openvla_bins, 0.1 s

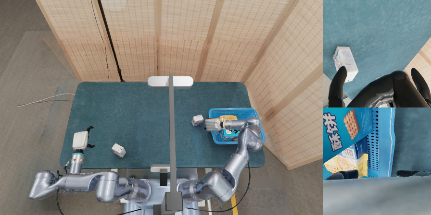R 355 124 1274, 34 27 90, -94 20 29, 61, tips -23 86 126, -34 137 136, -34 78 85, -47 79 69, -62 78 62. L -421 183 1138, 53 0 85, -10 -99 6, 99, tips 27 72 135, 37 157 132, 37 79 83, 48 81 66, 63 81 57. Camera 1256, 2 -51 -86

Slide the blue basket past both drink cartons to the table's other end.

128 129 130 128 128 128 34 130 131 122 128 121 126 128 128 128 128 128 128 128 128 128 128 128 128 128 128 128 255 128 128 128 128 128 128 128 128 128 128 128 128 128 128 128
